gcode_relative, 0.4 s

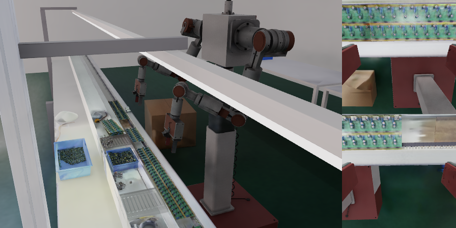R 378 -537 188, 16 0 -99, -3 -100 -1, 84. L 415 198 174, 15 -1 -99, -3 -100 1, 84. Base. Camera 945 1560 886, -34 -87 -34, -93 36 0

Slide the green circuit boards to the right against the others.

M100 (base) 20.3 2.1 0.0
